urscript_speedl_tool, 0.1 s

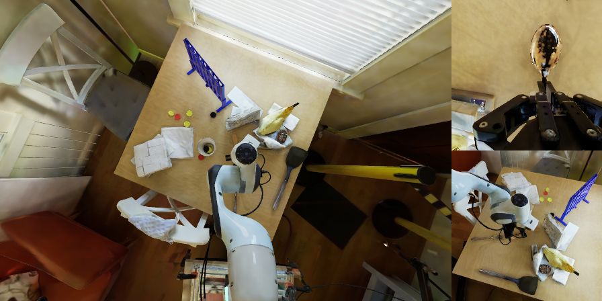R 61 915 28, 0 100 1, -99 0 -15, 8. Camera 962, 0 100 6, 100 0 0

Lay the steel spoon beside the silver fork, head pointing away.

speedl(in_tool([0.004, 0.000, -0.001, 0.00, 0.00, 0.00]), a=5)
rq_move(255)
